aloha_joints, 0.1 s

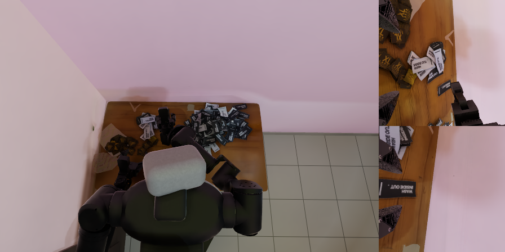R joints -23 0 50 -86 -50 37 -55, 498 92 67, 71 10 -70, 14 -99 0, 54. L joints 59 13 4 -144 12 26 2, 274 230 116, 82 -11 -57, -13 -99 1, 92. Camera 41 -44 1268, 31 0 -95, 1 -100 1
[1.024, 0.226, 0.071, -2.517, 0.207, 0.449, 0.039, 1.00, -0.408, -0.008, 0.864, -1.507, -0.867, 0.651, -0.957, 0.58]

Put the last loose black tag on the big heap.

[1.024, 0.226, 0.071, -2.517, 0.207, 0.449, 0.039, 1.00, -0.410, -0.007, 0.866, -1.501, -0.866, 0.649, -0.956, 0.59]
